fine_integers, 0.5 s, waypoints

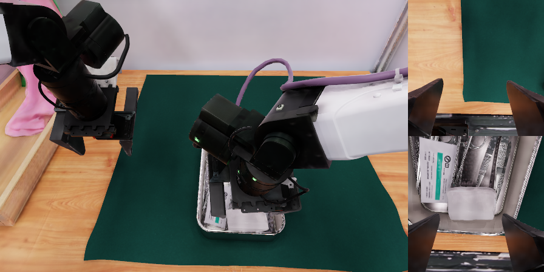R 180 -78 66, 41 2 -91, 7 -100 1, 85. L 265 184 131, 36 1 -93, 1 -100 -1, 86. Camera -69 -10 494, 71 2 -70, 2 -100 -1
17958,-7800,6588,-30700,-1141,-6536,8533,26533,18434,13121,-30809,-113,-5757,8580

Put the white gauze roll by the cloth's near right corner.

18050,-7872,4261,-30727,-880,-6480,8562,26521,18463,13114,-30810,-116,-5760,8580
